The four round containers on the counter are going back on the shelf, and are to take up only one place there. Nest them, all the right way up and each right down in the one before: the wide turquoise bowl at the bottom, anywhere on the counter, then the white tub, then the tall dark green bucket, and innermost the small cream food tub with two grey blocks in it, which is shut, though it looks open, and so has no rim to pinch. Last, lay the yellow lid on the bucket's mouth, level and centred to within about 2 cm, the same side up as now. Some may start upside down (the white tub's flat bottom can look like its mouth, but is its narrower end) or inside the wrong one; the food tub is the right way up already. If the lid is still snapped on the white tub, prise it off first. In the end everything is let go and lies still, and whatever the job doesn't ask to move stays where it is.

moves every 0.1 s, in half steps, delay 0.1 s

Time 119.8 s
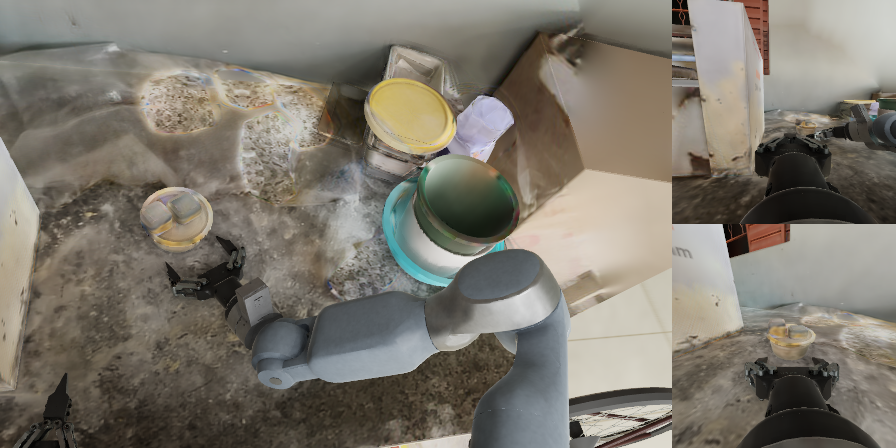C557 R480710358443536574579497562102e586618301 L452680287497513599600504502000e444643129

R473502544
R482504527
R491502518e476488510
R496502507498500499460e482486509
R497496505501498498460
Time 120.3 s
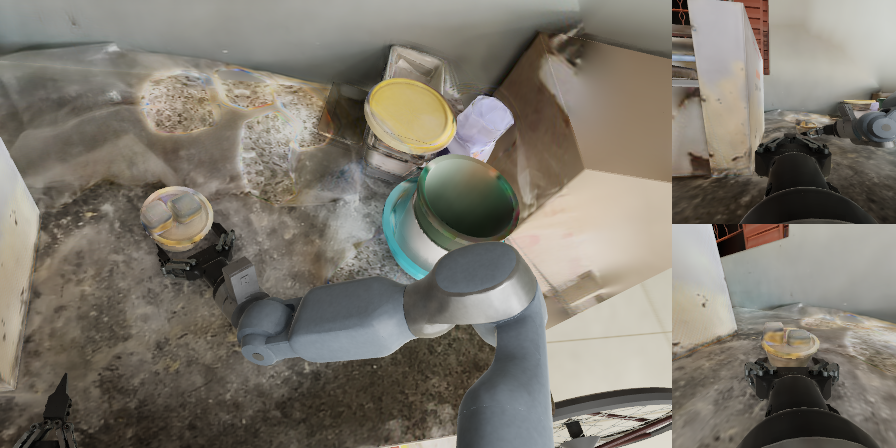C557 R477710363443536574579497562099e581618302 L452680287497513599600504502000e444643129

R499498502500500500460
R500498500500500500460
R499498502500500500460
R502494501
R503488499500498500490
R519486496500486500490
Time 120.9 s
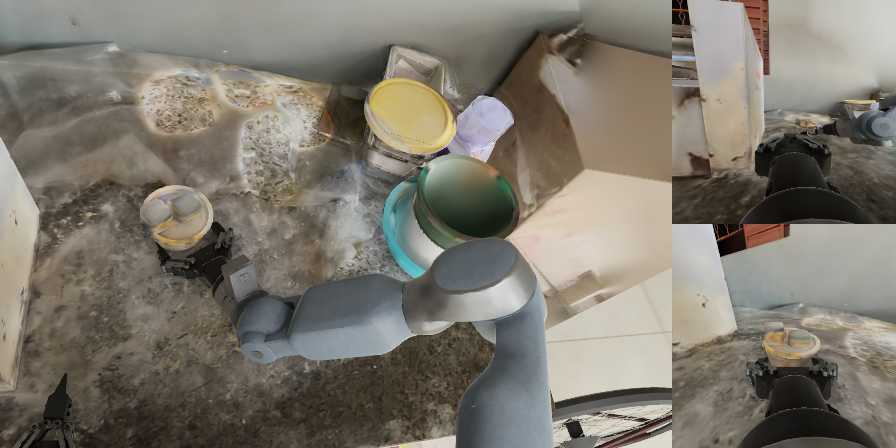C557 R477709363443536574578497562099e583616302 L452680287497513599600504502000e444643129

R533486493500476500490
R563492496501468498490
R568494488500460500490
R581500494503460499490
R579500497503458499490
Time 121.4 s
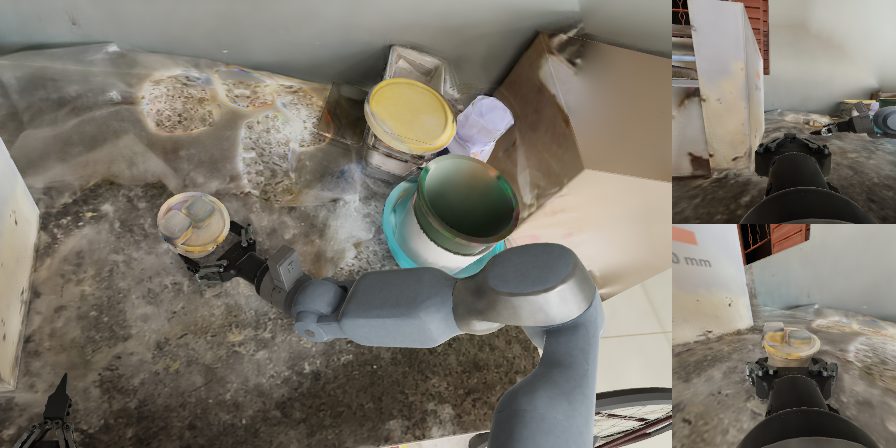C557 R490708357420536547550499586099e596610298 L452680287497513599600504502000e444643129

R562506501501466498490
R554508510504478498490
R527508503503488499490
R517514504
R504508501
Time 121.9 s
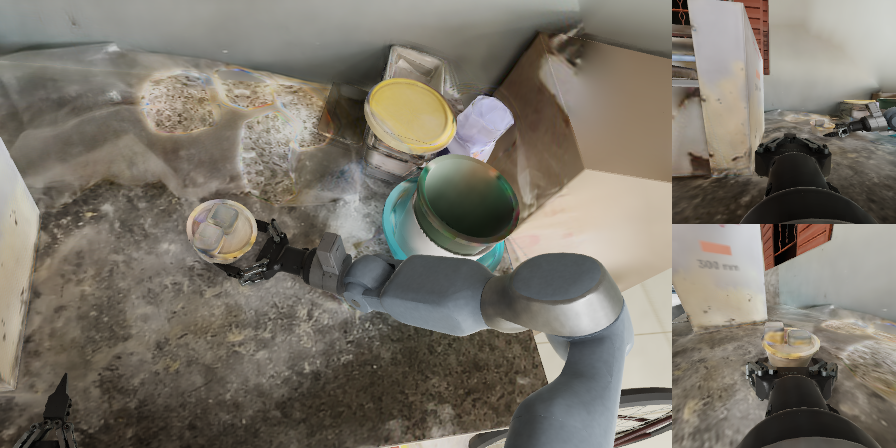C557 R499710358414536536537497593099e601609295 L452680287497513599600504502000e444643129

hold
hold
hold
R498500499500500500514
R500500500500500500505
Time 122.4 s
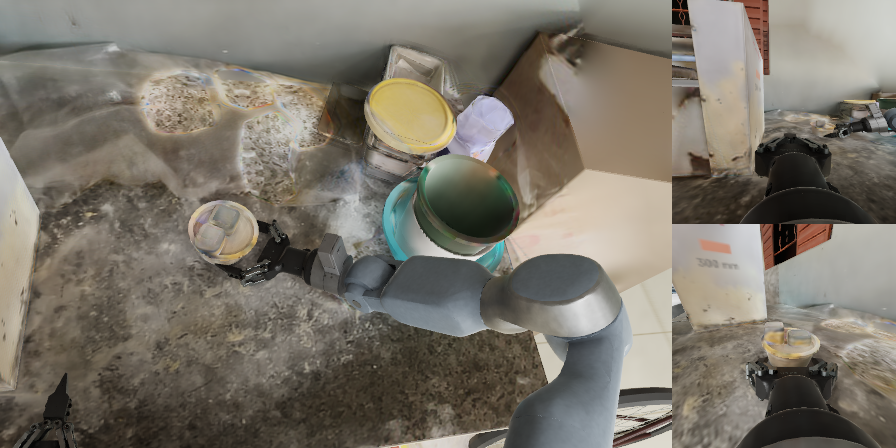C557 R499710358414536536537497593099e601610295 L452680287497513599600504502000e444643129

hold
hold
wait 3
R504502498
R508502496
R522504488
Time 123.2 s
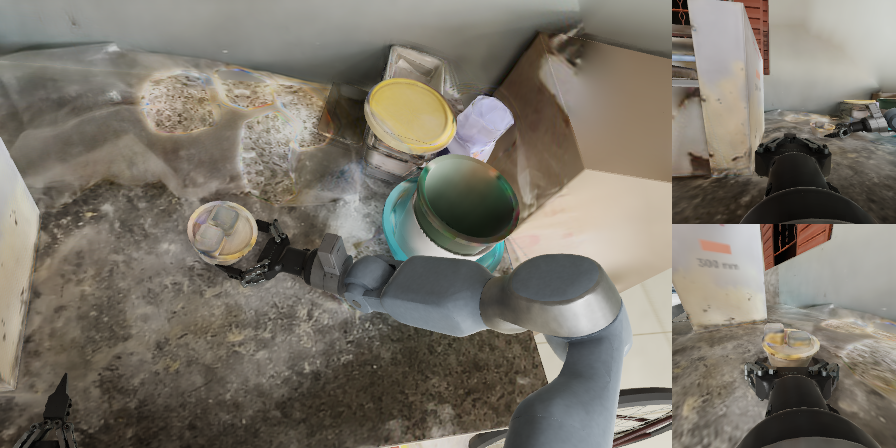C557 R499710358414536536537497593102e602609294 L452680287497513599600504502000e444643129

R538506482
R553502478
R560494475
R554482476499504490500e554472462
R544474477499506483500e556456460
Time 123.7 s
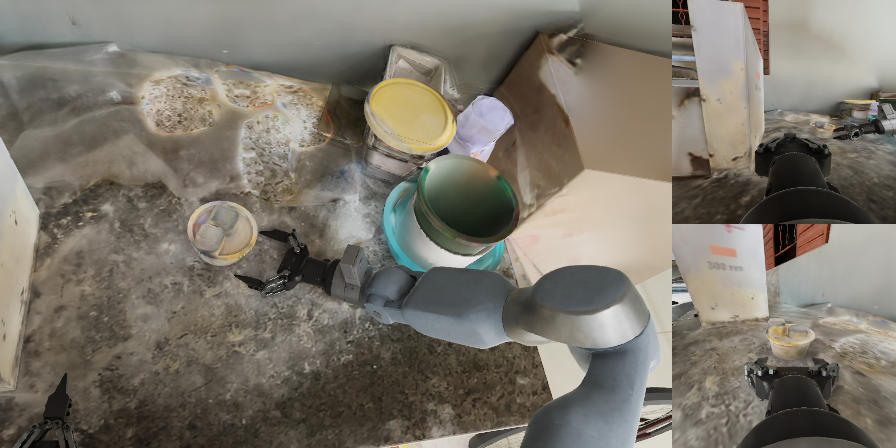C557 R512710353416539537538496592102e609605290 L452680287497513599600504502000e444643129

R518452481500508478500
R506448480501510469500
R491438477505512465500
R485436476507512461500
R475442473510510456500
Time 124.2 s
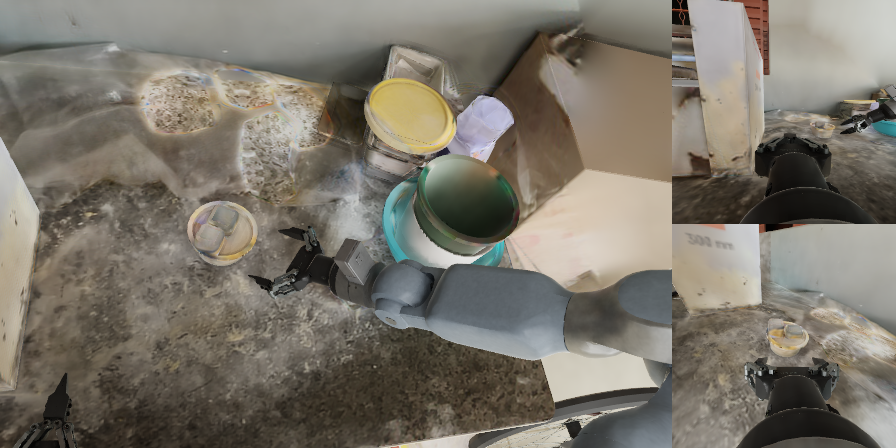C557 R515698350439563548546478586102e612587286 L452680287497513599600504502000e444643129

R469446474514508454500
R456458473518504452500
R451468477519502450500
R442482475521498454500e387480564
R441490480522496457500e370488562
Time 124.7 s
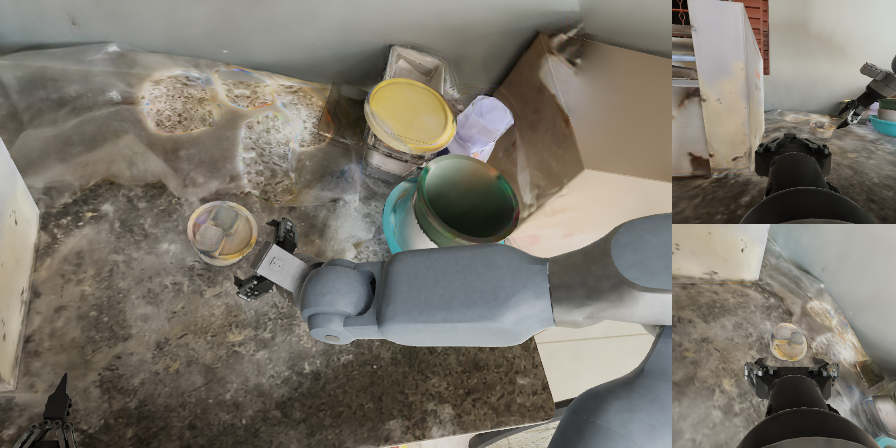C557 R505690346473573563534446577102e594576294 L452680287497513599600504502000e444643129

R451504479516496465500
R456502487516494472500
R477504494511498483500e408482518
R484504494507498490500e427474509
R498496506506500494500
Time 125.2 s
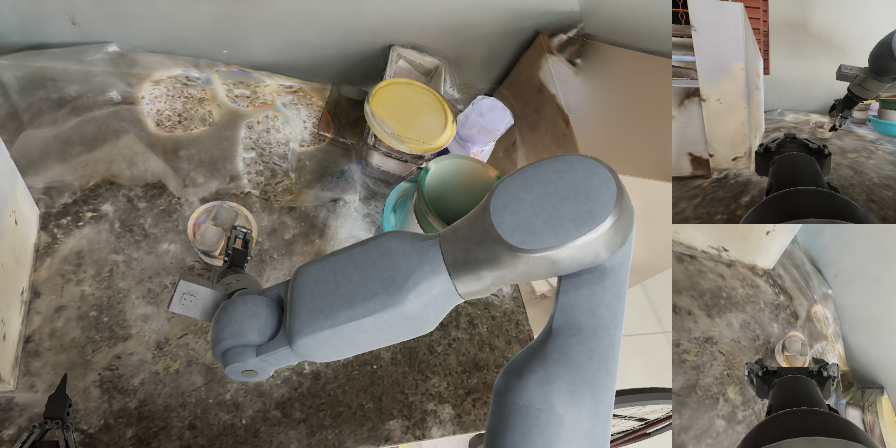C557 R497691342484570570521433572102e573574302 L452680287497513599600504502000e444643129

R499498504
R502498504
hold
hold
R501508510
R501514517
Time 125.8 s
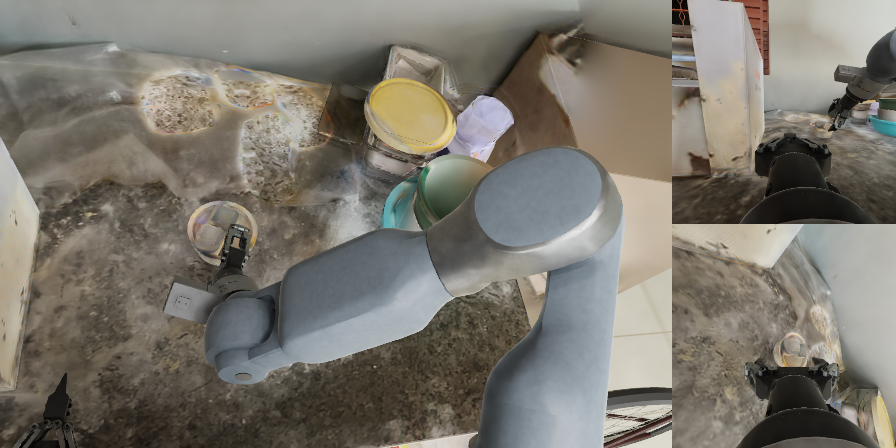C557 R497691344484569570521433571102e568574303 L452680287497513599600504502000e444643129

R497530529
R495542543e472520510
R497542544e472522510
R497534541502500497500
R497524527
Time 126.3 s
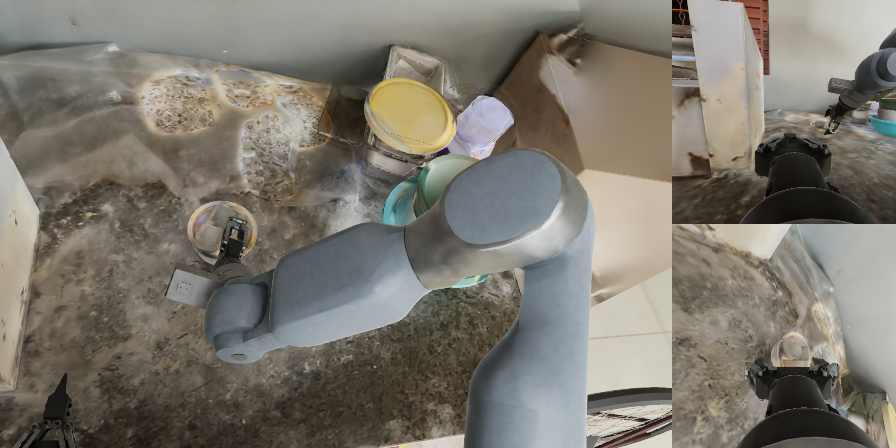C557 R496699352485569570520433571102e565577304 L452680287497513599600504502000e444643129

R499516516
R500506507500500500460
R500502500500500500460
R498502499500500500460
R498502499500500500460
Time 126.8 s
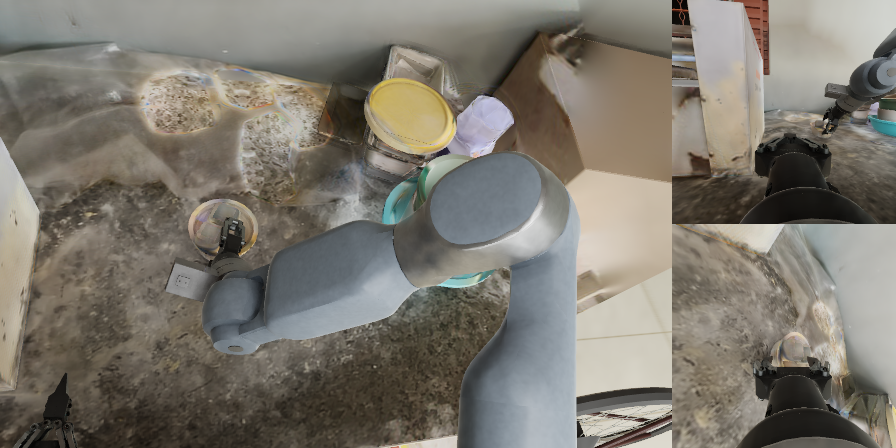C557 R496701354485569571520432571080e564579305 L452680287497513599600504502000e444643129

R499502497500500500460
R501502498498500499460
R501496498
R501490498
R501478498
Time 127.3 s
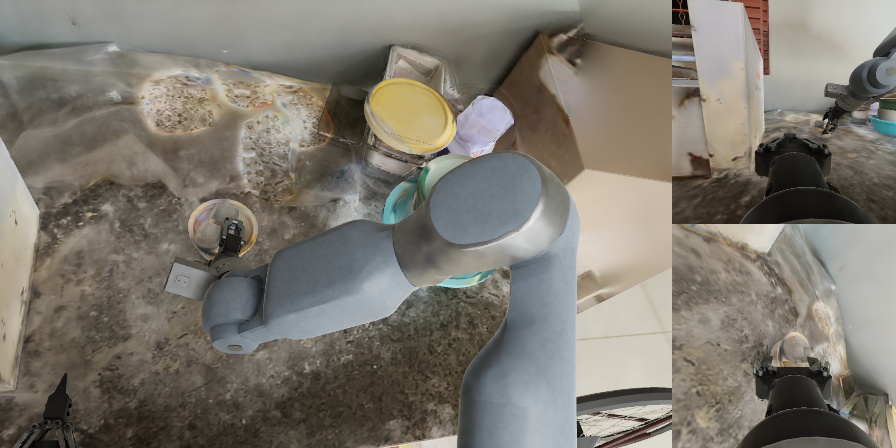C557 R496701354485570570520433571080e564578305 L452680287497513599600504502000e444643129

R499466502
R499468504
R499476504
R501486503
R501490503
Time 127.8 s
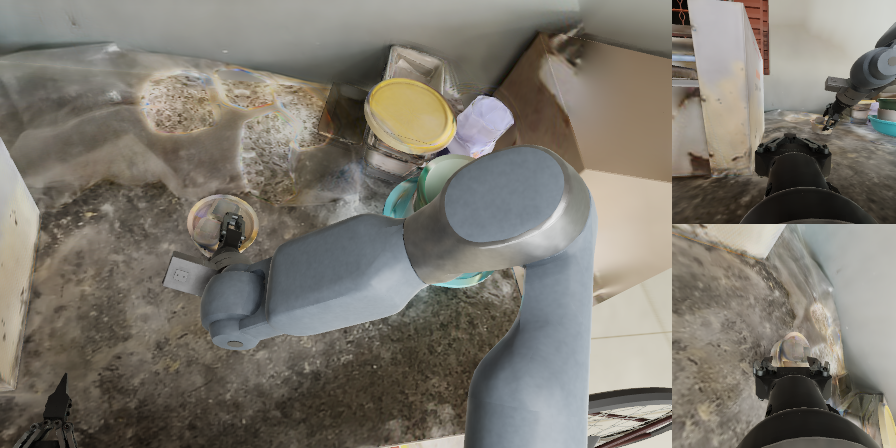C557 R496695354485570570520433571080e565575304 L452680287497513599600504502000e444643129

R502496501
R502496504
R502496504
R502496504
R501496503
R501496503
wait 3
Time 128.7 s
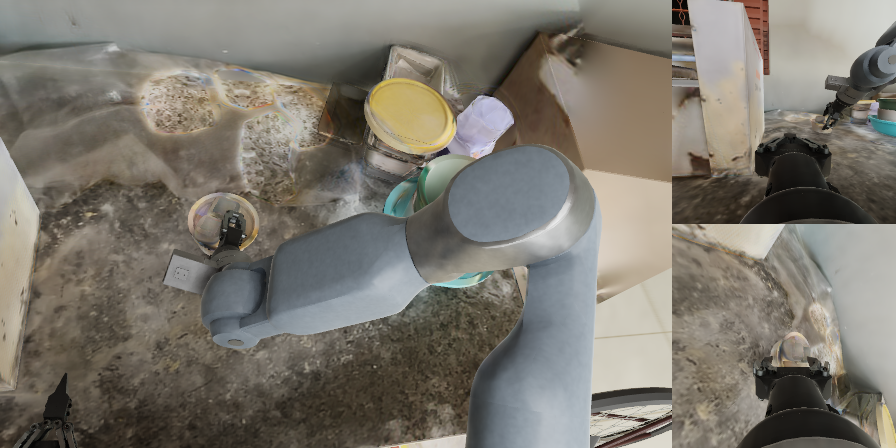C557 R496695354485570570520433571080e568572302 L452680287497513599600504502000e444643129

hold
R509492504499500502490
R521482509497502501490
R545464518493504500490
R559450523488506499490
R580430535487510501490e549412449
R586420536486510500490e544402438
